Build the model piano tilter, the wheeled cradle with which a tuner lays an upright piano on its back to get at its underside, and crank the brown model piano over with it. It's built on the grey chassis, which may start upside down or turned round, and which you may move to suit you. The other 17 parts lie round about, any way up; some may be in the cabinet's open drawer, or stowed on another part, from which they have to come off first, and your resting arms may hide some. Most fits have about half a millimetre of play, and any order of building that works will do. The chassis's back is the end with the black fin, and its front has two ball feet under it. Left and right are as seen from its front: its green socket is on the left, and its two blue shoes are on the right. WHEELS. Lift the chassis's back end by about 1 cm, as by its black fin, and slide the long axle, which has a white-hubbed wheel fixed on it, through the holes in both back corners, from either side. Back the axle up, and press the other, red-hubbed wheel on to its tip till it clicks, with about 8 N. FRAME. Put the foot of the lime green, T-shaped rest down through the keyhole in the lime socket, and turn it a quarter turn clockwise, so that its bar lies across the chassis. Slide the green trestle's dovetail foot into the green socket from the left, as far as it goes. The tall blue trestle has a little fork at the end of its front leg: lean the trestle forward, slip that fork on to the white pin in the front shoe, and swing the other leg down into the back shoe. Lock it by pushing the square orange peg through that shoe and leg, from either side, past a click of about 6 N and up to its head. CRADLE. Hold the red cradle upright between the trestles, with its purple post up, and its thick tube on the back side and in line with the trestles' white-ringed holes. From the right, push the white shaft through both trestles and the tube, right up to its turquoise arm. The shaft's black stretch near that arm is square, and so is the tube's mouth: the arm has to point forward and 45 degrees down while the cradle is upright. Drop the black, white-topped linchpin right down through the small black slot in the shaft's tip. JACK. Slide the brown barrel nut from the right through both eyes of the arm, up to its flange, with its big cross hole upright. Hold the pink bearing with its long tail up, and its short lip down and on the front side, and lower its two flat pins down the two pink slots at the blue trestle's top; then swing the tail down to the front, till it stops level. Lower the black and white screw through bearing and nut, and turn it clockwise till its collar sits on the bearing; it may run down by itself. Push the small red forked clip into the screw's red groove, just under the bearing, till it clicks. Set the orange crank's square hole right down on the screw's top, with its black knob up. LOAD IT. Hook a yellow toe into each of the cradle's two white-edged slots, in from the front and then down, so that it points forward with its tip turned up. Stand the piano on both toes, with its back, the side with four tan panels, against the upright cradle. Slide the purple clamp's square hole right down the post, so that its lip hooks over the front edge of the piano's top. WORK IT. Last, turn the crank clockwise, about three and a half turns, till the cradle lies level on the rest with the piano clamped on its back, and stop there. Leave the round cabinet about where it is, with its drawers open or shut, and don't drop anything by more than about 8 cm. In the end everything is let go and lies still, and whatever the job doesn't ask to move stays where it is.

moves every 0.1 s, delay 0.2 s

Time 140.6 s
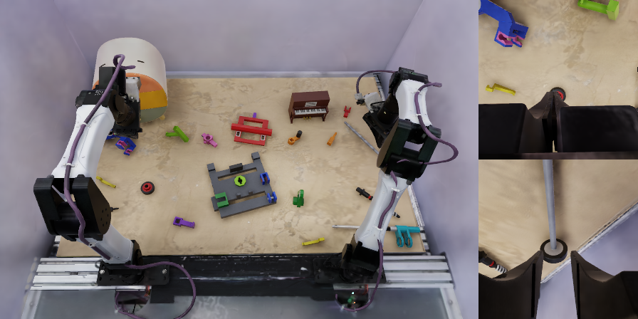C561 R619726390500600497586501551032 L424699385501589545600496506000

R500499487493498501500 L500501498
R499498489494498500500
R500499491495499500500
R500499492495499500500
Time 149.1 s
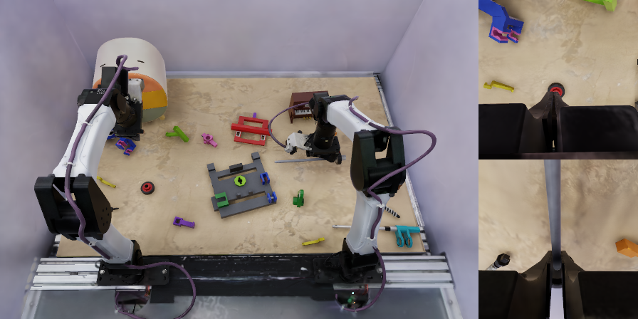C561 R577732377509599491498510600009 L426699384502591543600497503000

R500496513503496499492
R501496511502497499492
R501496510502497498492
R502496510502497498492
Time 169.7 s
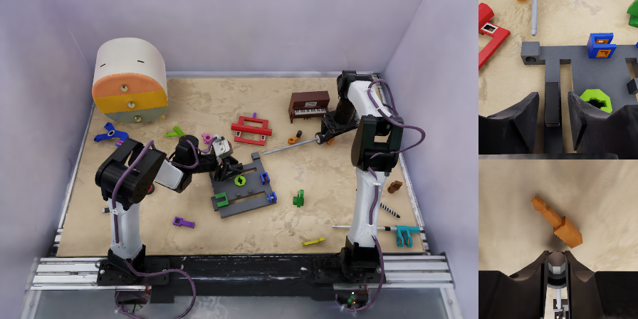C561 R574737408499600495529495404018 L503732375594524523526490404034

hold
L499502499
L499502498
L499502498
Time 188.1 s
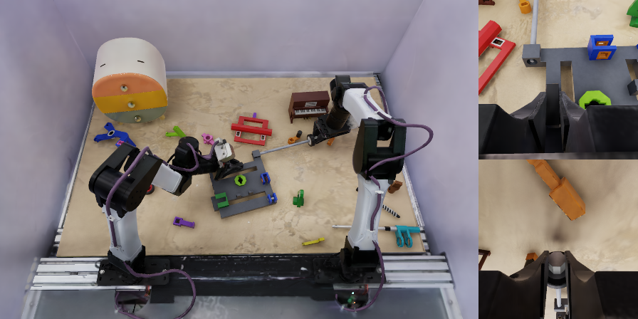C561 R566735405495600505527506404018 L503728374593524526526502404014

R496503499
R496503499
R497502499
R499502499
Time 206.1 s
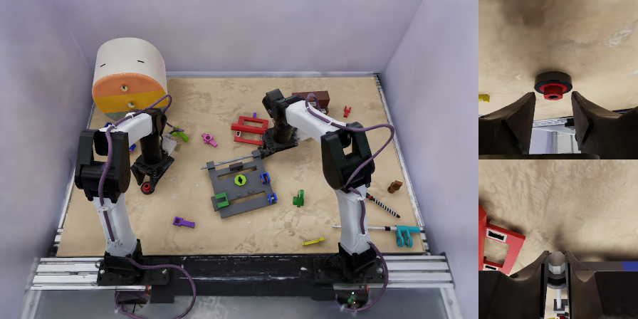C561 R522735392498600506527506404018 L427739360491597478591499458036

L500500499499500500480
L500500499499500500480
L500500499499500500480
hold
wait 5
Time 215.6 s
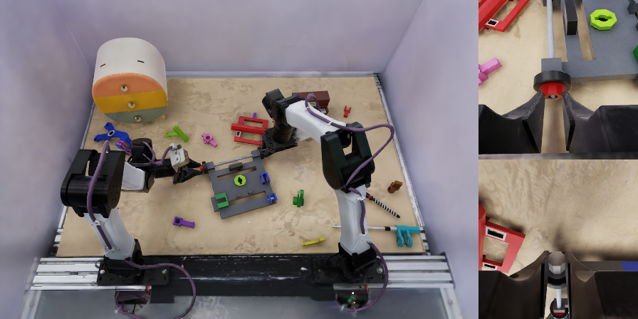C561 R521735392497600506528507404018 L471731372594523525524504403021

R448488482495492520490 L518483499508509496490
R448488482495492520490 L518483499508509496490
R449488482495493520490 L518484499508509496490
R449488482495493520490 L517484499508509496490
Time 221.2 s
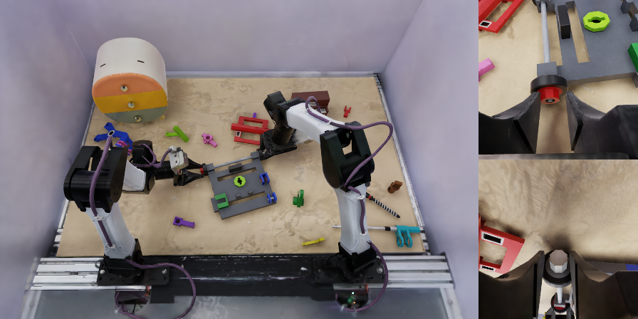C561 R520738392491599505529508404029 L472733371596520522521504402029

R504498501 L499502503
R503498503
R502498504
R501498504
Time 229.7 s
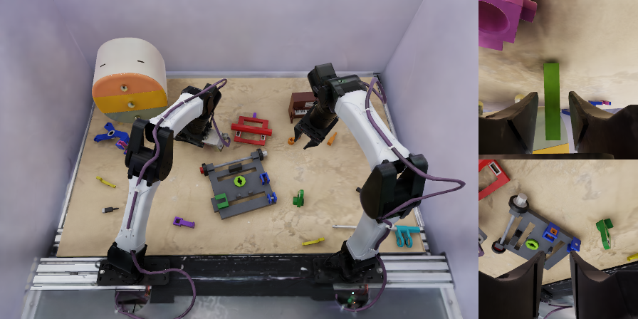C561 R543698378492598517575518437030 L448737406470595508475500403036

L501499500500501500464
L501499500500501500476
L501498500500500500486
L501498500500500500486
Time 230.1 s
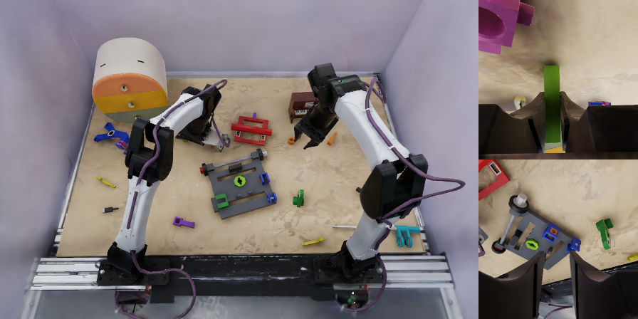C561 R543698378492598517575518437030 L448737406470595507474499403014

L501498500500500500486
L501498501
L501498501
L501498501
L501498501
L501498501
L500498501
L500498501
L500498501
L500498501
L500498501
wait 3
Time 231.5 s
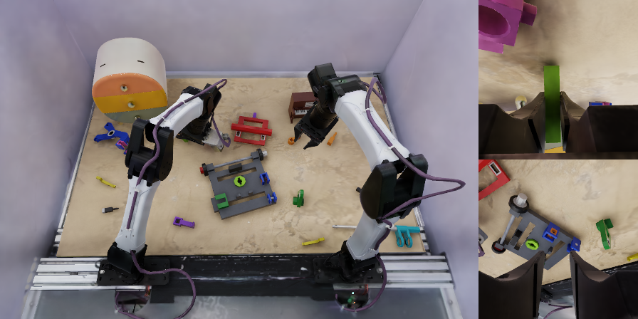C561 R543698378492598517575518437030 L449737406470595508474500403014

L499493499
L499486500
L503471497503497500490
L507458495505494499490
L515455486512481498490
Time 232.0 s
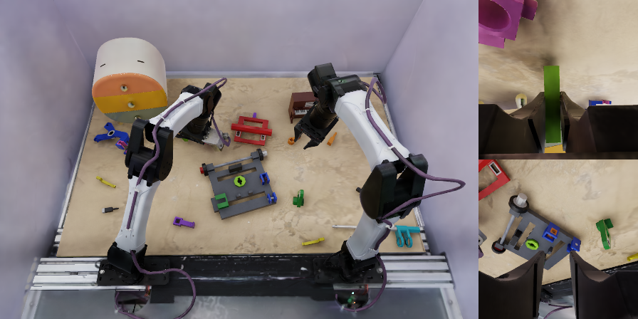C561 R543698378492598517575518437030 L449735406470595507474500403014

L523453479519470497490
L529456473524461496490
L530458471528456494490
L528460473531452492490
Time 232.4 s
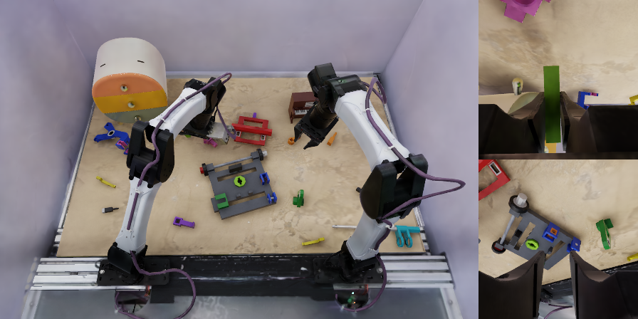C561 R543698378492598517575518437030 L454727403470595510489507401015

L525462474533451490490
L527464474534450488490
L529467473534451487490
L532471472534452484490
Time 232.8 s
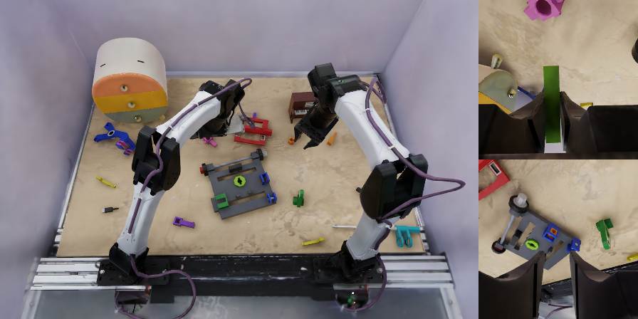C561 R543698378492598517575518437030 L465720396470593521528529409015

L533474471534453483490
L534476471534454480490
L536477472535454478490
L537479474535455475490
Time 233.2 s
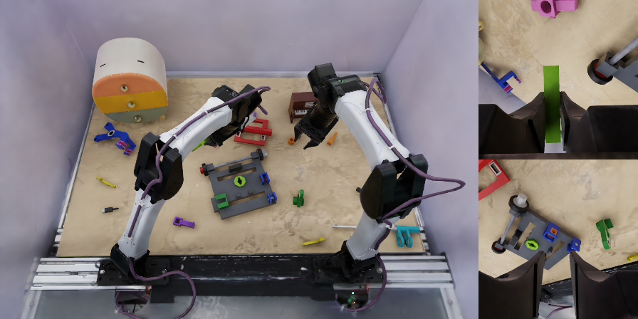C561 R543698378492598517575518437030 L476713387470590533565544438015

L539479476535456472490
L539482477535457469490
L539483478535458467490
L534495476535461464490
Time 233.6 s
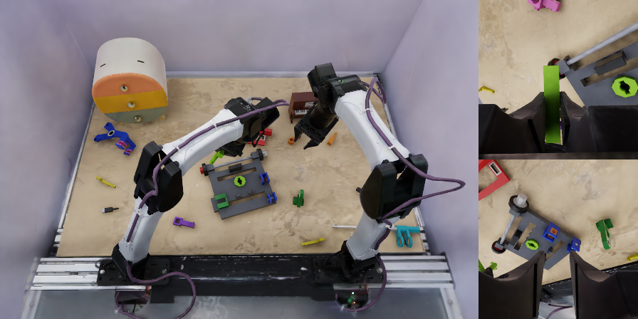C561 R543698378492598517575518437030 L488709377473585545589540478015

L531505475536463462490
L521516485530472469490
L518518500525479475490
L515514513519486481490
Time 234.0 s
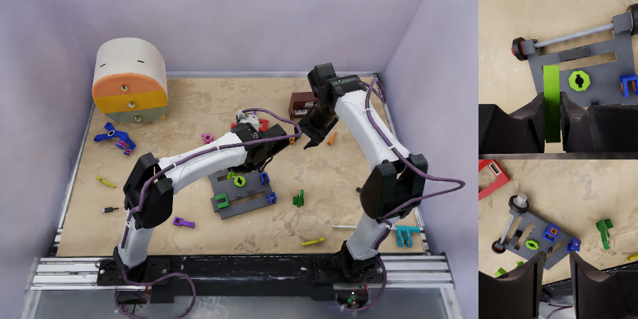C561 R543698378492598517575518437030 L497712363477578559597515518015

L509510517515490487490
L506500515512493491490
L504494513510495493490
L501492511509496496490
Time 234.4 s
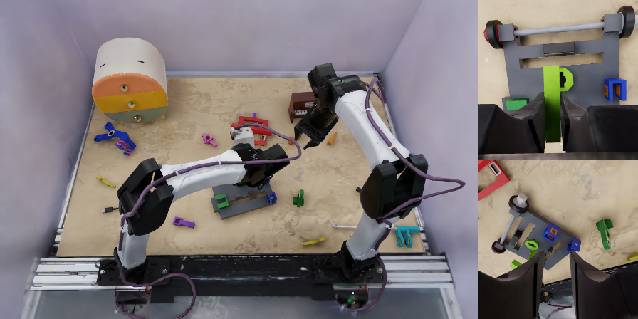C561 R543698378492598517575518437030 L500718363481575563596502527015

L499493510508496497490
L498493509508496498490
L498493509508496498490
L497494508507497498490
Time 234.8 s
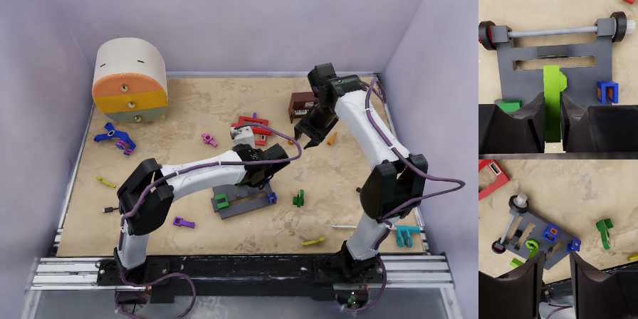C561 R543698378492598517575518437030 L501718364482574565596499528015

L498494505505498499490
L499495503503499499490
L500495502
L501497500
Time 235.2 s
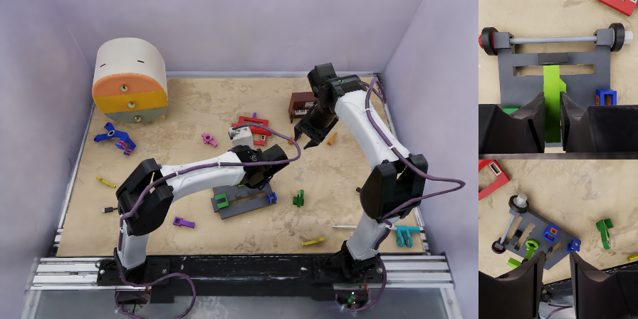C561 R543698378492598517575518437030 L500718366481571568595496531015

L500499499
hold
hold
hold
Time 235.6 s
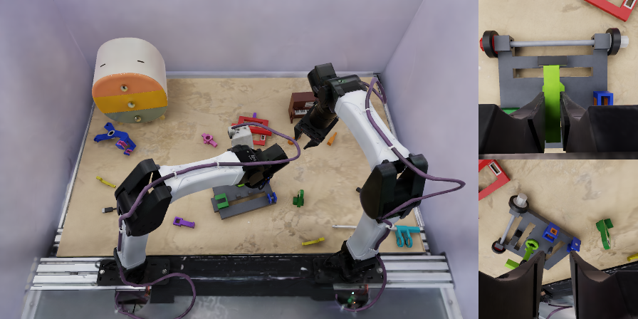C561 R543698378492598517575518437030 L501717367481570569595495531015

L500504499
L499507500
L499509500
L499510500
L499507500
L500505500
L500504500
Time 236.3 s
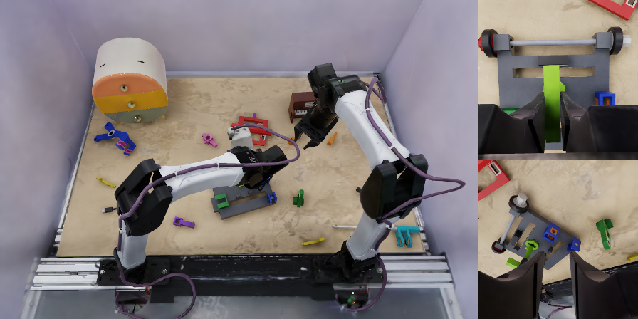C561 R543698378492598517575518437030 L500718366481570569595495531015

L499504500
L499504500
L499504500
L499504500
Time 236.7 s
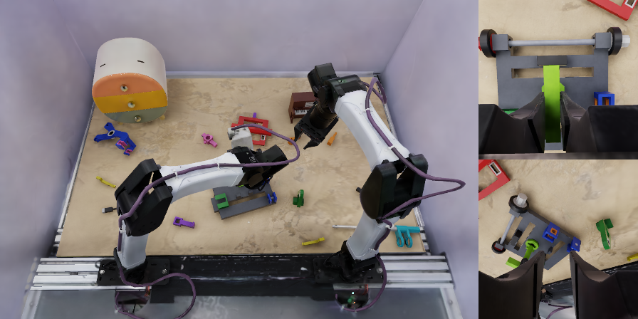C561 R543698378492598517575518437030 L501718367481570569595494531015

L499503500
L499503500
L499502500
L500502500
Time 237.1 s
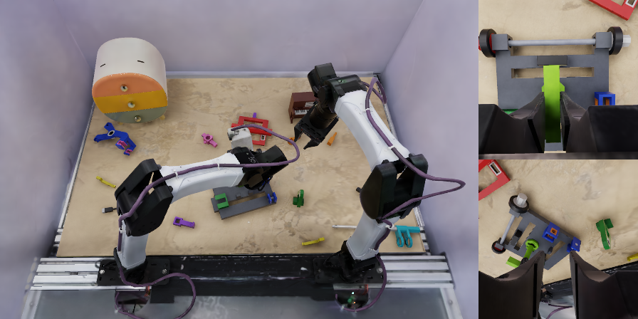C561 R543698378492598517575518437030 L500718367481570569595495531015

L500502499
L500502499
L500502499
L500502499
L501502499
L500502499
L500502499
hold
L500503500
L500504500
L500505500
L501505500
L501505500
L501505500
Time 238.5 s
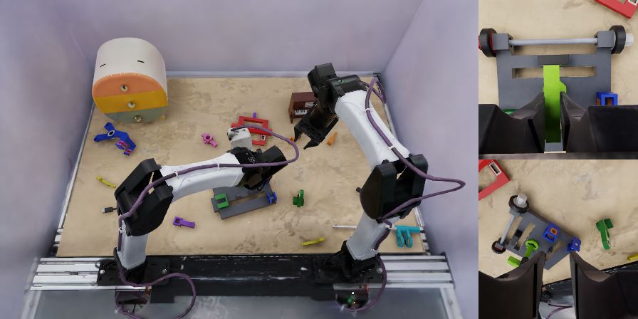C561 R543698378492598517575518437030 L500719366481570569595495531015

L501505500
L501504500
L502503500
L501503500
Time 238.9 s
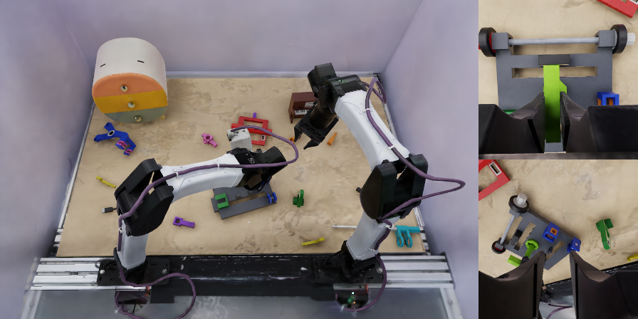C561 R543698378492598517575518437030 L500720366481570569595495531015

L501503500
L501503500
L501503500
L501503500
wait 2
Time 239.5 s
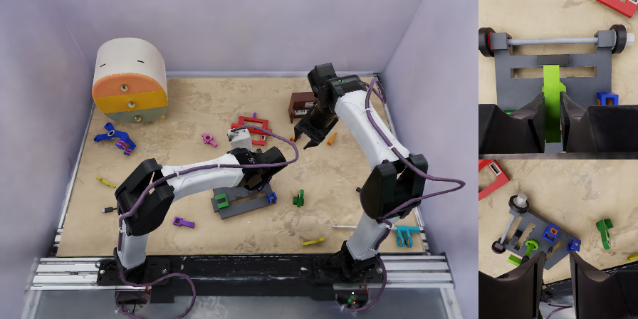C561 R543698378492598517575518437030 L500720366481570569595495531015

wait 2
L500502500
L500505500
L500505500
L500508500
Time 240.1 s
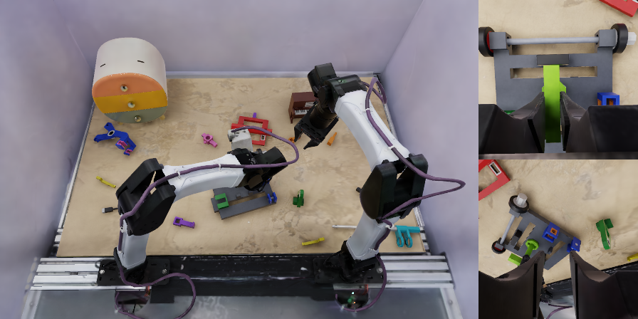C561 R543698378492598517575518437030 L500721367481570569595495531015

L500509500
L500508500
L500508500
L500508500
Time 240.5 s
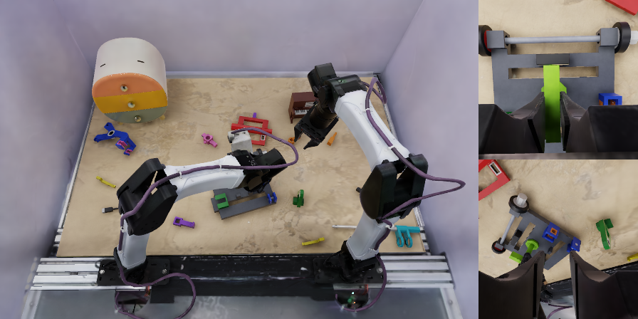C561 R543698378492598517575518437030 L500723366481570569595495531015

L500507500
L500505500
L500505500
L500504500
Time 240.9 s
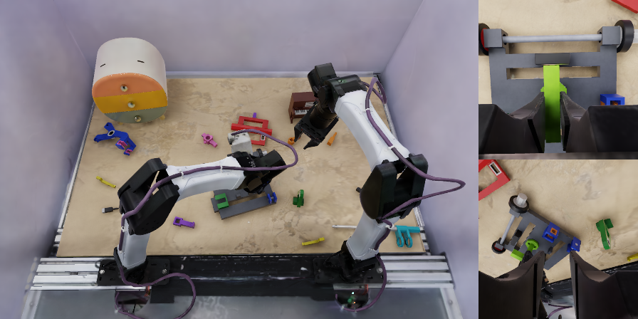C561 R543698378492598517575518437030 L500724366481570569595495531015

L500500500
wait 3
L501501500500516500490
L503501500501531500490
L504501500501545500490
L507501501499553502490
L509501501499558504490
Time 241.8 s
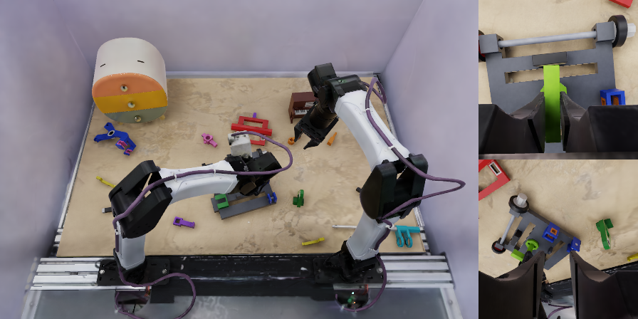C561 R543698378492598517575518437030 L501724366492568573598492518015

L508501499500560505490
L507501497501561505490
L507501496502562505490
L506501495503563505490
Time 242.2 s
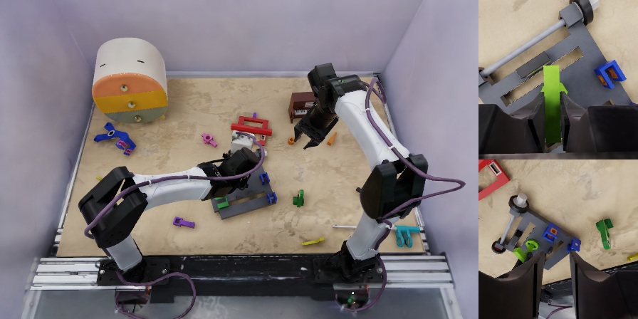C561 R543698378492598517575518437030 L503724366528569567595491470015

L505501493503563504490
L504501492504562503490
L503501492504562502490
L502501493504546502490
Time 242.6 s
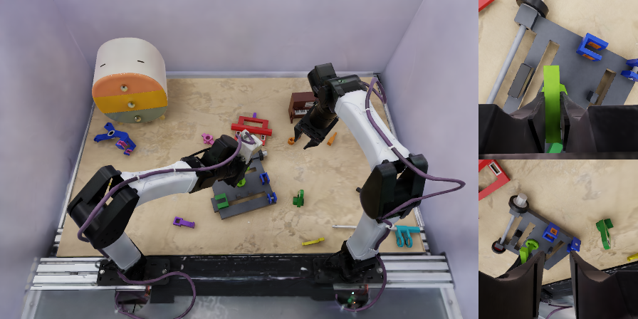C561 R543698378492598517575518437030 L504724364558569542565491425015

L501501494503531502490
L500501496503517501490
L500501498502510501490
L499501499500506501490
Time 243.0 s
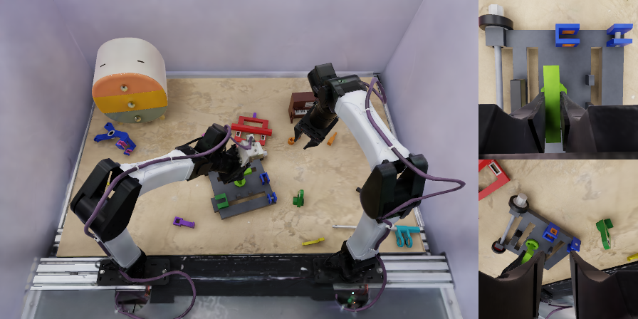C561 R543698378492598517575518437030 L505724362571569517529494404015

L499501500500504501490
L499501500500504501490
L499501499500504501490
L500500498500502501514
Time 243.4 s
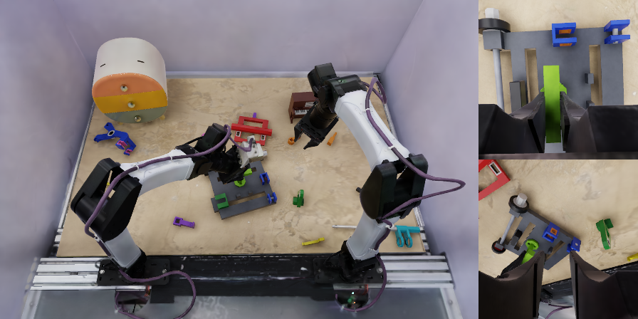C561 R543698378492598517575518437030 L505724362571568516527494404014

L501499497500500500509
L501499498500500500508
L502495499
L503493500
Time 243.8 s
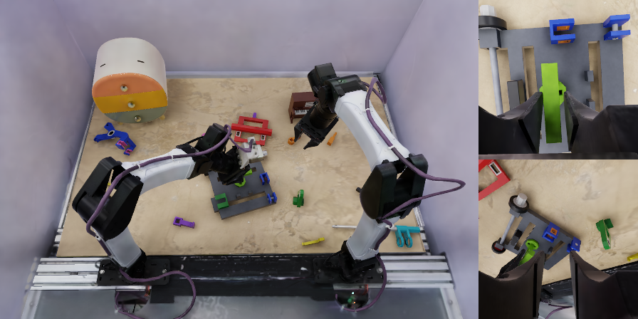C561 R543698378492598517575518437030 L505726362570570514526494404024

L503493500
L503493500
L503493500
L503493500
L503493500
L503494500
L502494501
L502494501
L502495501
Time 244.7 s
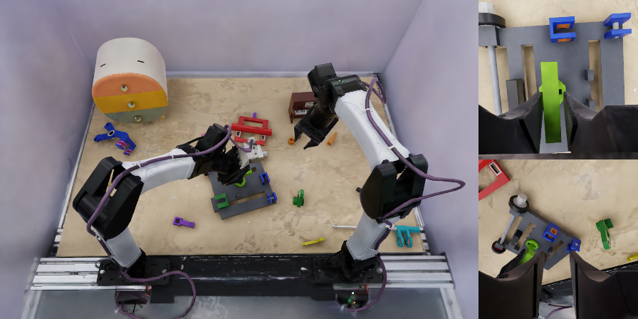C561 R543698378492598517575518437030 L504726362570570514526493404024

L501497501
hold
hold
hold
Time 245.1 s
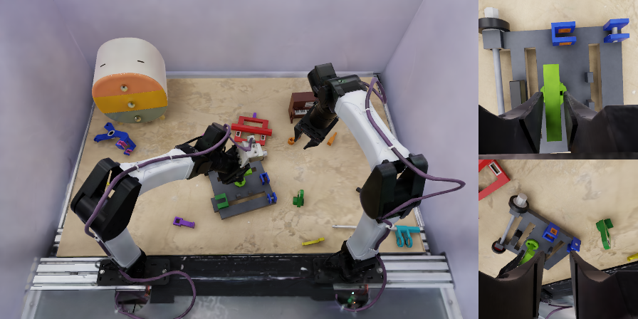C561 R543698378492598517575518437030 L505724362571569516527494404024

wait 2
R500500489504497495500 L498495500
R499500478508494490500 L495489500
R500500460515489483500 L492479499
R500496449522484478500 L489470497499499501500
R503502448527481476500 L483467494497495503500
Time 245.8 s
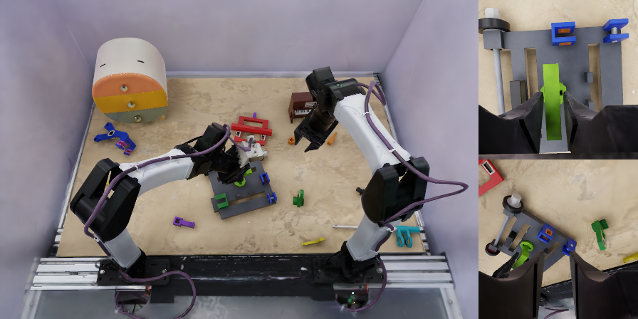C561 R543699374496598519578515439030 L505723362571569516527494404023

R507510454530480476500 L479467494495492505500
R508531465529482479500 L470472488492485509500
R508546474527483482500 L463477483489480512500
R505548486524486487500 L450477476486472516500
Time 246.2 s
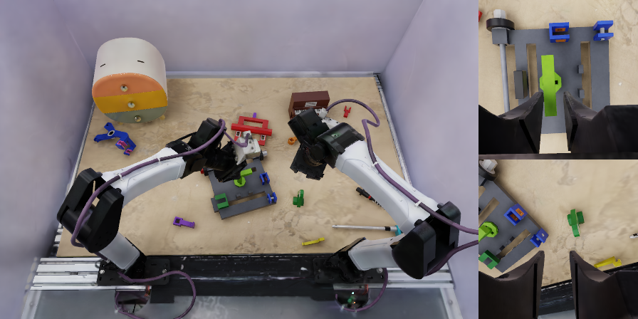C561 R541701352507591541592510462030 L501714360570569518530494405023

R502542494522489491500 L441474471484467519500
R498529502519492495500 L439473470485465520500
R496522504517494497500 L439476470486465520500
R497515505513496499500 L448484473488470518500
